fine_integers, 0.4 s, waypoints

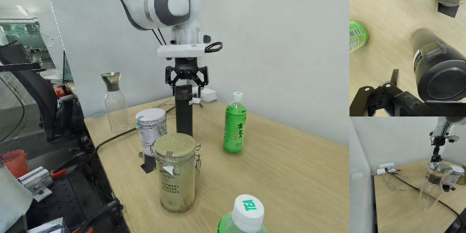R 557 -5 181, 0 0 -100, -49 87 0, 88. Camera 133 -426 380, 59 69 -42, 74 -67 -5
55660,-547,18064,8016,-30325,23,8770

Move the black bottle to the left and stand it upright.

55529,-595,26380,8005,-30300,37,8800
